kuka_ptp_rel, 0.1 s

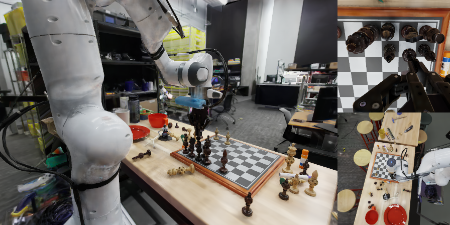R joints 3 -7 3 -139 2 132 5, 468 50 117, -1 1 -100, 1 100 1, 9. Camera -97 -389 391, 64 73 -24, 75 -66 0

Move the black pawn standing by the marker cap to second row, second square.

PTP_REL {A1 0.00, A2 0.39, A3 0.00, A4 -0.16, A5 -0.01, A6 0.54, A7 -0.01}
GRIP(0.4)
